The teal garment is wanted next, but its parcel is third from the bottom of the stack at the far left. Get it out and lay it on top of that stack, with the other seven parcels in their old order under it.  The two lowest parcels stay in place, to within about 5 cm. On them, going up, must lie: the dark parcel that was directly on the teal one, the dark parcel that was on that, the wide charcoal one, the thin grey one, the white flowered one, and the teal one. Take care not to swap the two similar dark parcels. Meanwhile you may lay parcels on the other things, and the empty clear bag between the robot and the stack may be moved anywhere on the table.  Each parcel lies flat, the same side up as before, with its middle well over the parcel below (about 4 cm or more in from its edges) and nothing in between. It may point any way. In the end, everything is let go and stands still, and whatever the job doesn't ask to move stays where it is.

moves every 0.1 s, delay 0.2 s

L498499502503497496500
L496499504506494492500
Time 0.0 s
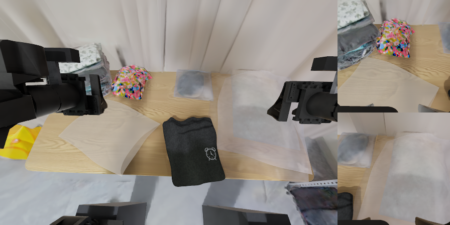C556 R586583310501568573600500499074 L441582314503567574600499496073

L490504509509486485500
L484514512510479479500
L478524518511473471500
L476526523514469466500
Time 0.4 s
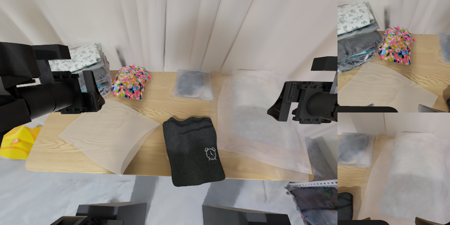C556 R586583310501568573600500499074 L437580316500560580599490507073

L475531529516468462500
L475534532518467461500
L471529533523467461500
L467526533525466462500
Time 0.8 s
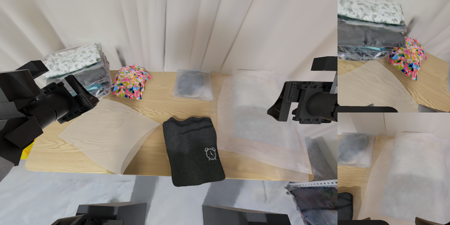C556 R586583310501568573600500499074 L429590321491553585587463533073

L465521531528467462500
L465515530531469462500
L464512529534471462500
L463510526536472463500
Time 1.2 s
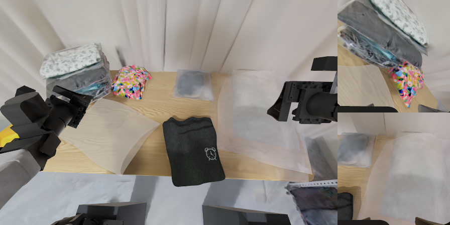C556 R586583310501568573600500499074 L419601330477538590550425544073

L467506523535476466500
L471500519535479470500
L478487514530485478500
L483480509525489485500
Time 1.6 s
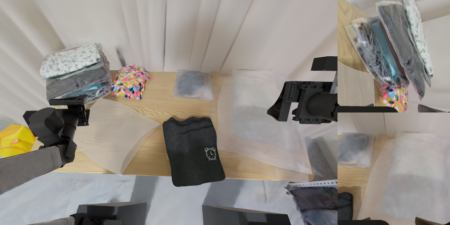C556 R586583310501568573600500499074 L412609338467525591516406531073

L488481503517493491500
L490490500510495495500
L492502498504496496500
L492508498500496497500
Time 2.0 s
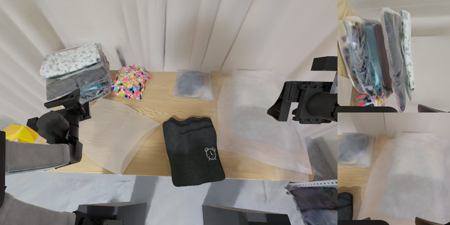C556 R586583310501568573600500499074 L409603342462508592501400509073

L493512497498496497500
L493514497497497497500
L494513497497497498500
L496510498498498498500
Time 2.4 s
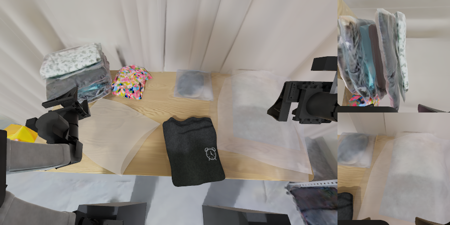C556 R586583310501568573600500499074 L408602342461505592499400505073

L497506498
L499504498
L500502498
L501502498
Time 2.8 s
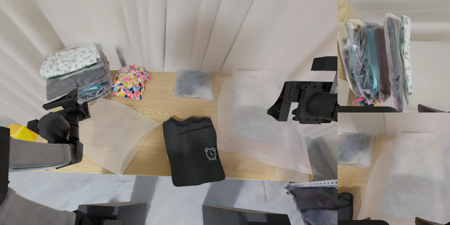C556 R586583310501568573600500499074 L407604342459507591497400507073

L501503498
L501503499
L501502499
hold
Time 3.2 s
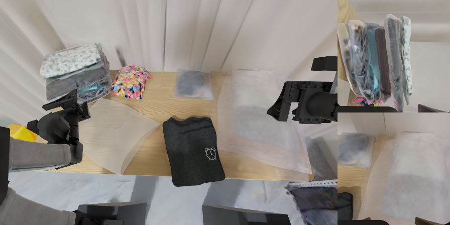C556 R586583310501568573600500499074 L407604342459507591497400507073

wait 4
L501507508497502500500
L501513515495505500500
L493511531495504501490
L485505545497504502490
L481500552499503503490
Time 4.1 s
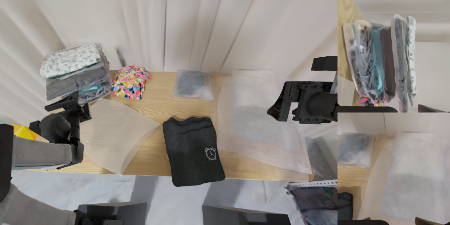C556 R586583310501568573600500499074 L406607343459510591496400509070

L480502552498504503500
L485506542497504502492
L490508533496504502500
L494501519499501501471
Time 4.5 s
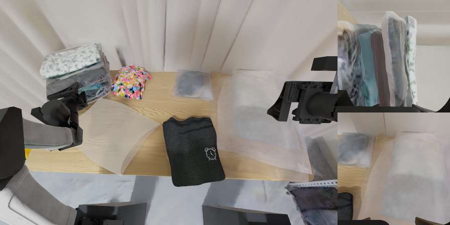C556 R586583310501568573600500499074 L398607358458506591498400506054

L495493510502499501474
L497492506502499501460
L499499505499500500479
L499500505498500500482
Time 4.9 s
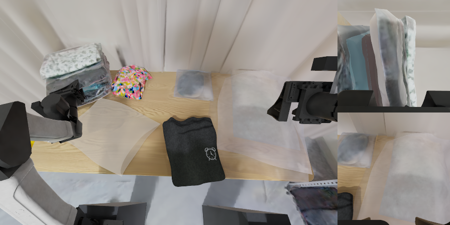C556 R586583310501568573600500499074 L395605363458503591499400503019

L499501505498500500482
L499501505498500500482
L499483504501500502490
L499466503504500503490
L500456503506500504490
L500447502509500505490
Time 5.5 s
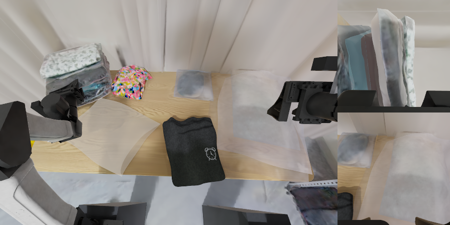C556 R586583310501568573600500499074 L395605364458503591499400503018

L499448503509500505490
L499448503511500505490
L500450503511500505490
L500450502511500505490
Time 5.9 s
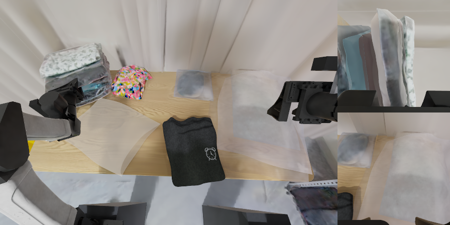C556 R586583310501568573600500499074 L395604364458505591498400505018

L500450501511500505490
L500450501511500505490
L500451501511500505490
L500451501511500506490
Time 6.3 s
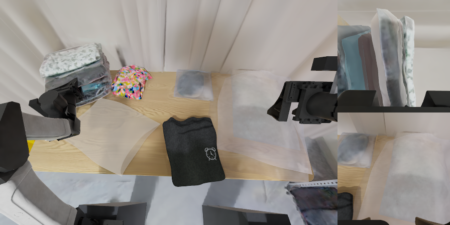C556 R586583310501568573600500499074 L395604364458505591498400505018

L500452501512500506490
L500454501512500506490
L500457501513500506490
L500458501513500505490
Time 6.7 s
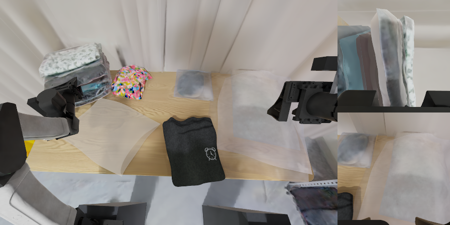C556 R586583310501568573600500499074 L395602364458507590498400507018

L500460501513500504490
L500462501513500504490
L500464501513500503490
L500469501512500503490
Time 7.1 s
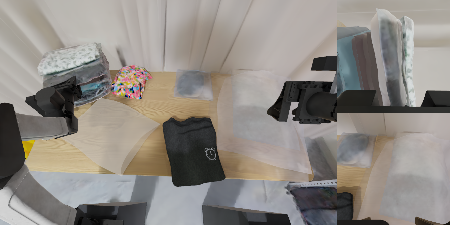C556 R586583310501568573600500499074 L395600364458506591500400507018

L500475500511500502490
L501480499509500502490
L501483499508500501490
L501486499506500501490
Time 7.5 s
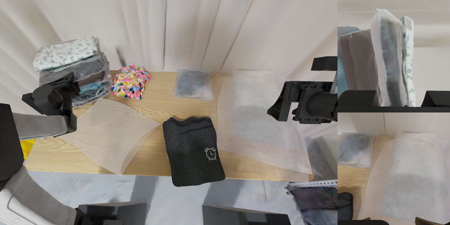C556 R586583310501568573600500499074 L395596365458501591502400502018

L501487499506500501490
L501488499506500501490
L501488499506500501490
L501488499506500501490
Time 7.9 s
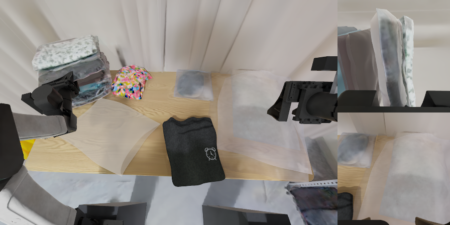C556 R586583310501568573600500499074 L395595365458500591502400501018

L500488499505500502490
L500488499505500502490
L501488499505500502490
L501488499505500502490
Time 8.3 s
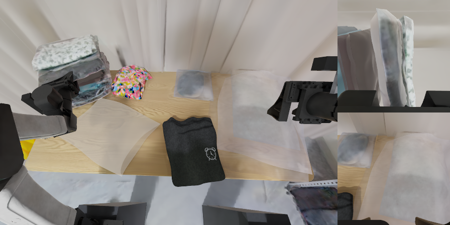C556 R586583310501568573600500499074 L395595365457500590501400501018

L500488499505500502490
L500488499505500502490
L501488499505500502490
L501488499505500502490
L500488499505500502490
L500488499505500502490
L500488499505500502490
L501488499505500502490
L501488499505500502490
L500488499505500502490
L500488499505500502490
L500488499505500502490
L501488499505500502490
L501488499505500502490
L500488499505500502490
L500488499505500502490
L500488499505500502490
L501488499505500502490
R500497499 L515491496505505502490
R500494497499500500500 L529494492506510501490
R500486494497500500500 L543493485506514501490
R499480489495501500500 L556492481505518500490
R499477482491501501500 L574490476505524500490
R498481477486501501500 L586487472506528500490
R499489475483501501500 L594486468506531500490
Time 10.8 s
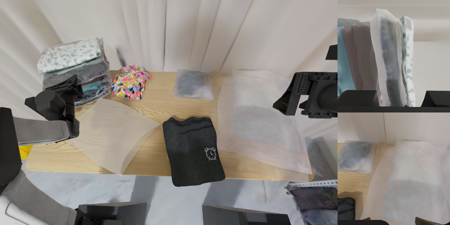C556 R586571311501564577600500499074 L405596359465502594500400502018

R499496474481502501500 L597487467506533500490
R499506475481502501500 L597490468505534499490
R499512478483502501500 L596494470505534499490
R499517482485502501500 L595502477503534499490
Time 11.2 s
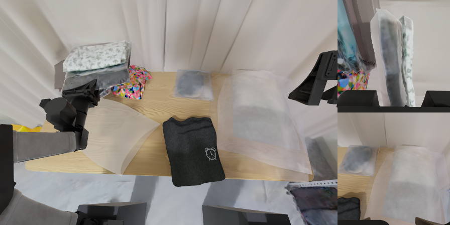C556 R586560308501567574600500499074 L432593350493499600499400499018

R500519486487502501500 L595510483501534499490
R500518490489502501500 L595518485497535499490
R500516493490501500500 L595525486494535499490
R500515494491501500500 L595528491493536499490
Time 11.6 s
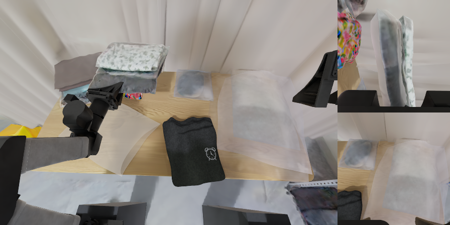C556 R585561305501570571600500498074 L458591346521497598498400497018

R500514495492501500500 L594529493493536500490
R500512495493501500500 L594529493493536500490
R500508496495501500500 L593531492493536500490
R501505498 L591535492492535501490
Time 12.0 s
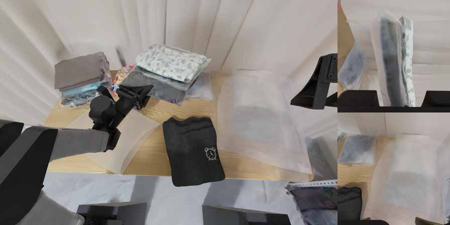C556 R585564304501574567600501498074 L490592343556496583497400497018

R501502499 L589540491491535502490
L586547491489533503490
L583552492488532504490
L578559493487530506490
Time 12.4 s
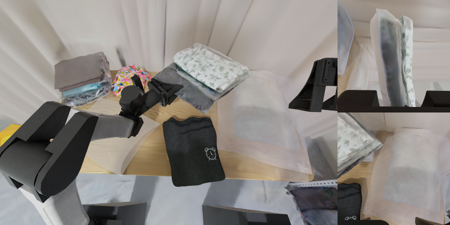C556 R585565303501577564600500498074 L515592343577492563494400495018

L574564493487529507490
L568572494487526508490
L563579496488523510490
L557585498487519511490
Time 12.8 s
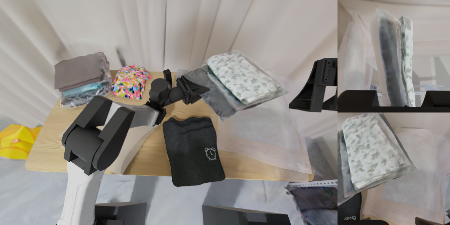C556 R585565303502577564600500497074 L541597342592491537492400494018

L552588501487516512490
L538589505487511513490
L526589509487507514490
L512576507488504514490
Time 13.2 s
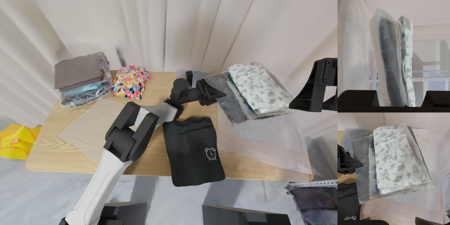C556 R585565303502577564600500497074 L562609345598492519493400495018

L506563503490502513490
L501550500492502511490
L500541499494502509490
L500539499495502507490
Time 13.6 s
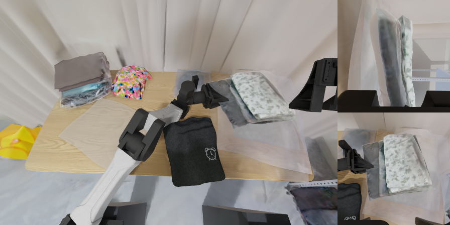C556 R585565303502577564600500497074 L565618346599499517499400498018

L499541498494502507490
L499543497492502508490
L499545497492502508490
L499545497491502508490
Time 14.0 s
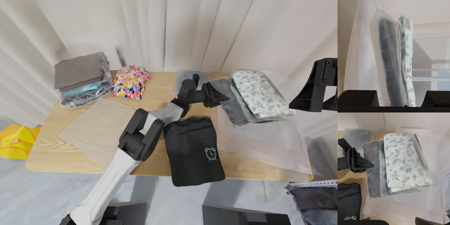C556 R585565303502577564600500497074 L566616347599498517499400495018

L498543497491502507490
L498538496492501507490
L498526496494501505490
L499512497496501503490
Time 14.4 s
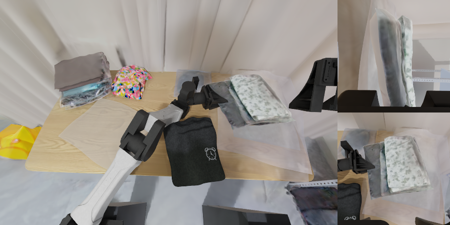C556 R585565303502577564600500497074 L566623347599502517502400499018

L499511497496501503490
L499510497496501503490
L499510497496501502490
L499510497497501502490
L499510498497501502490
L499509498497501502490
L499509498497501502490
L499509498497501502490
L499508498497501502490
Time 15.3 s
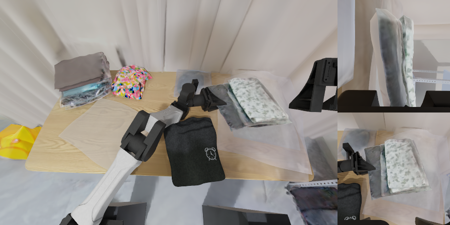C556 R585565303502577564600500497074 L565625347599504517504400501018

L499508498497501502490
L499508498
L499507499
L499507499
L499507499
L500507499
L500507499
L500499502498498504505
L499491504499496507500
L500486506499495511514
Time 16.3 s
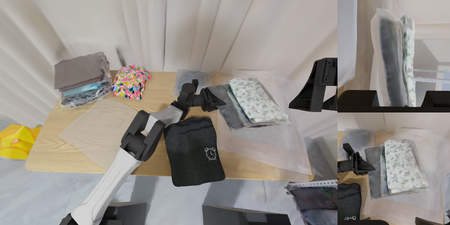C556 R585565303502576564600500497074 L565625346599504516504400501018

L501480508501495514514
L501483506501496516527
L502478505503497515516
L502487504503498514522
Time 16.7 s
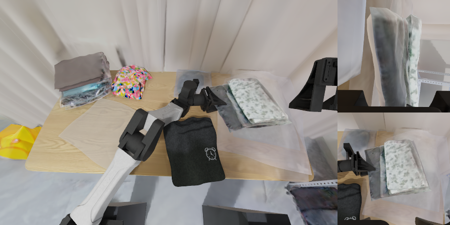C556 R585565303502576565600500497074 L565627346598515514515401506036

L501502503501498514511
L500504504502497511507
L501503505503496507500
L502502507504495504500
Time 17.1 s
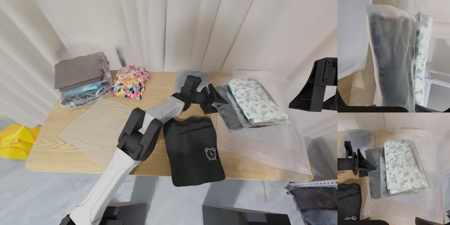C556 R585565303502576565600500497074 L564627345595530510529405509063

L503499508505495503500
L504497509506495502500
L504496510506495502500
L504496509506495501500
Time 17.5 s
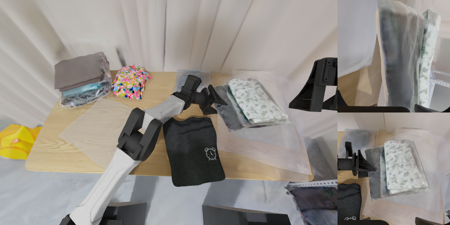C556 R585565303502576565600500497074 L563629344594532509531406511062

L504495508505496500500
L504496505504497500500
L503494503503498499500
L503494501
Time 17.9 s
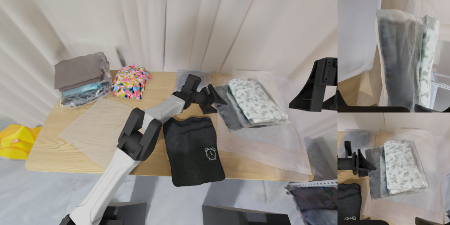C556 R585565303502576565600500497074 L563629346593534513533406509062

L502493500
L501493500
L500494500
L499495500
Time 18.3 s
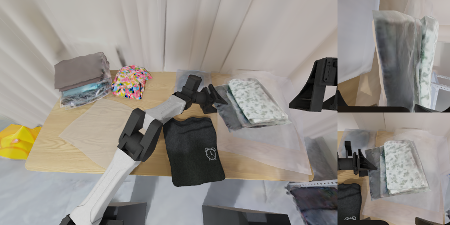C556 R585565303502576565600500497074 L564629346593534515533406508062

L499497499
L499497499
L499495500
L500494501
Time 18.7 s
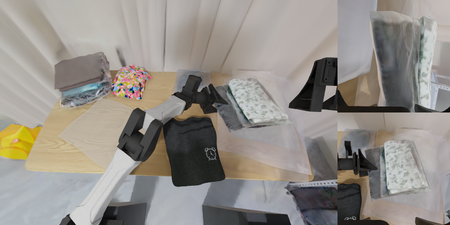C556 R585565303502576565600500497074 L564630346593533515533406507062

L500495501
L500497501
hold
hold
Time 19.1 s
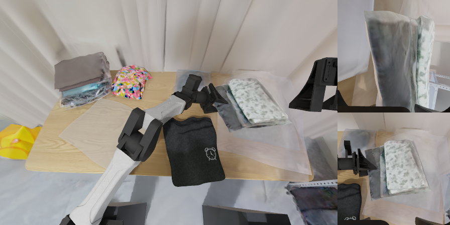C556 R585565303502576565600500497074 L564628346593533515532406506062

hold
L489487502502501498500
L480474503504502495500
L466474500504503495500
L454476502505503495500
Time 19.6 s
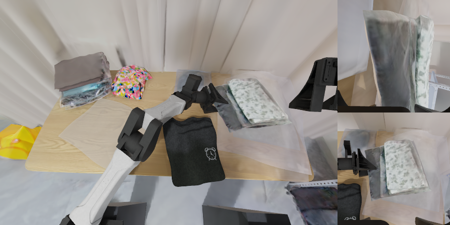C556 R585565303502576565600500497074 L563627345593533515533406507062

L449479503505501496500
L450484502505500498500
L457478499500495501493
L463470497496490504493
